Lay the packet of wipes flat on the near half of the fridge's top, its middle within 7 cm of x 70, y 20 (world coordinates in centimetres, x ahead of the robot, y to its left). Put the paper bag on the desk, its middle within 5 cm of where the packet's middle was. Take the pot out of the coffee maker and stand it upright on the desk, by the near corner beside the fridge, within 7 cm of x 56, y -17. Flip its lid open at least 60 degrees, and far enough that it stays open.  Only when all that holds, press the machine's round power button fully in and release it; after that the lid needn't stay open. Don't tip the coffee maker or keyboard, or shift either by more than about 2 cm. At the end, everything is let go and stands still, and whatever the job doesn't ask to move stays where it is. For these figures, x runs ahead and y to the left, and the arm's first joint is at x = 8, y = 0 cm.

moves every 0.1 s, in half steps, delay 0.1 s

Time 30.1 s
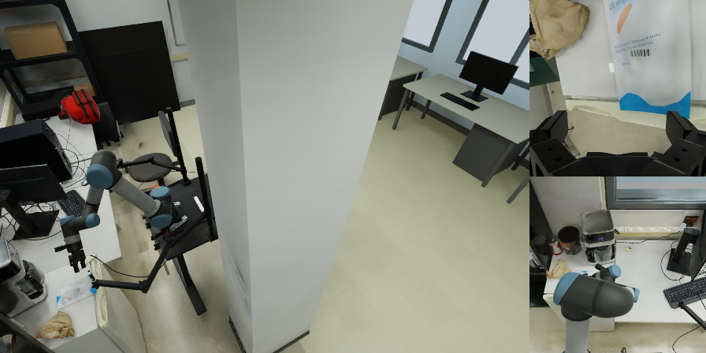C542 R243874463524577441482563575085

R495526412532512498500
R498524403530514502500
R501522390529518505500
R504518382527520509500
R510514376526522510500
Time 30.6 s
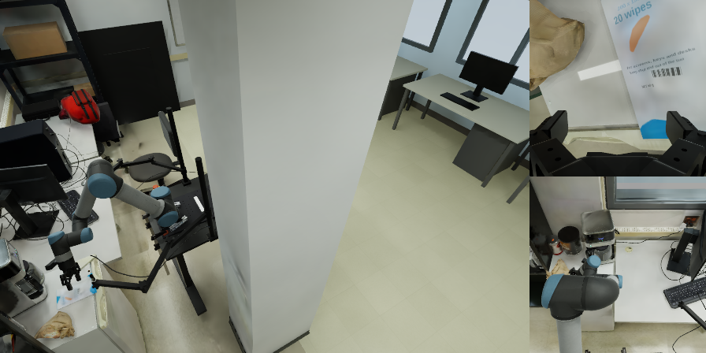C542 R243878442517589457489545588085

R515510374520524512500
R523504373515526513500
R528500374511526514500
R535496379507526515500
R536494390504524515500
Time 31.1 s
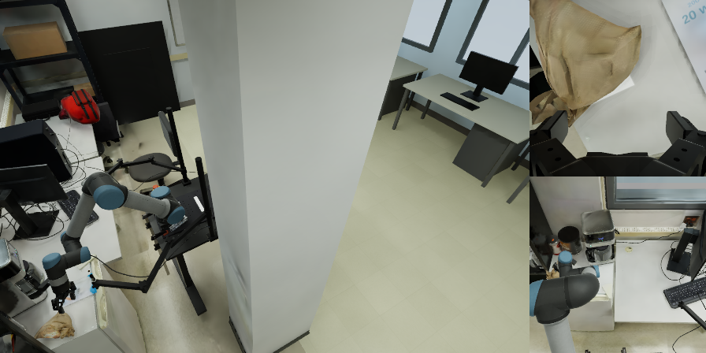C542 R248878414500594466503534594085

R537494405500522513500
R532494421500518510500
R526496439498514507500
R518496461498508504500
R509500483
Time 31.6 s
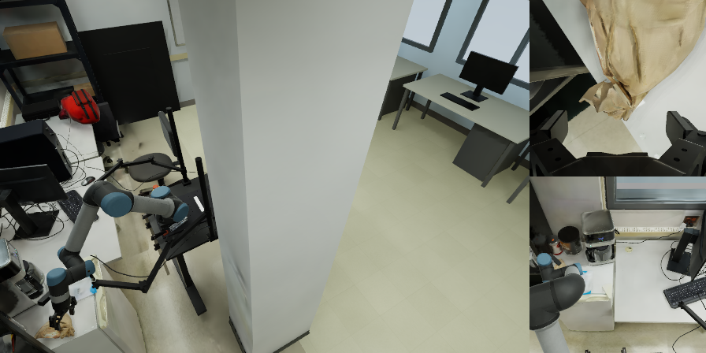C542 R255876398488593466513535593085

R502502496
R499504498
R499504498
R499504498
hold
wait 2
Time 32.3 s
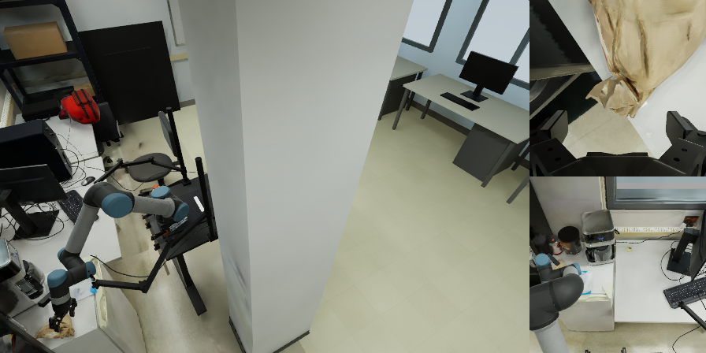C542 R255876397488593466513535593085

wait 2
R496504501504506492500
R490506500506512482500
R483508501511520471500
R480510500511522466500
R480512500513524465500
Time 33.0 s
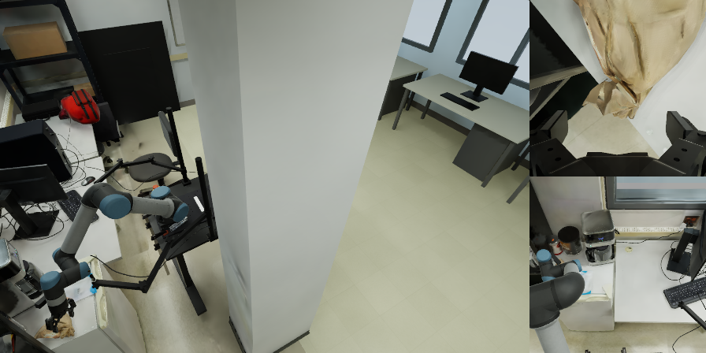C542 R252878397501596473529526592085

R480512500513526465500
R481512502513526465500
R481512502512526463500
R484520500510522467500
R490528497509518473500
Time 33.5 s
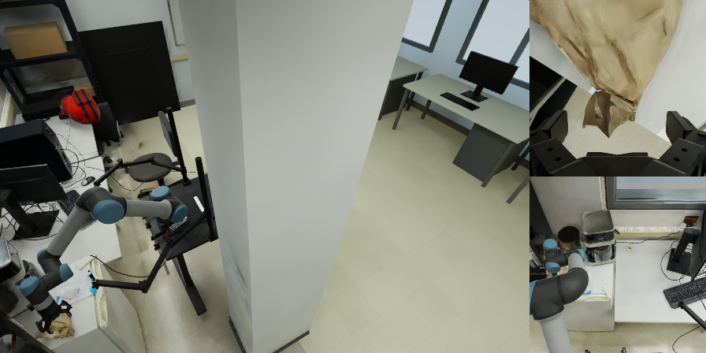C542 R249881397522595480551507586085

R495532497508516478500
R502532496505510486500
R503530495502504493500
R509532495
R511532494
